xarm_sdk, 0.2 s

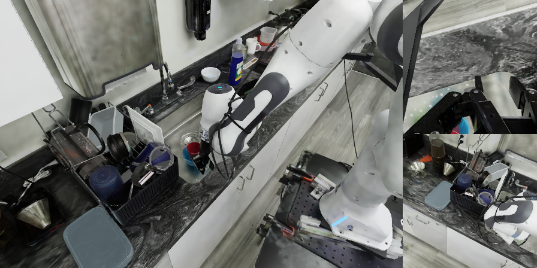R 470 122 74, 2 13 -99, 42 90 12, 34. Camera 219 557 784, 37 -59 -72, -84 -54 0
arm.set_servo_cartesian([469.8, 121.7, 74.3, 172.9, -1.9, 155.1])
arm.set_gripper_position(345)

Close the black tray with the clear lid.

arm.set_servo_cartesian([447.0, 207.1, 92.7, 175.6, -9.1, 138.0])
arm.set_gripper_position(339)
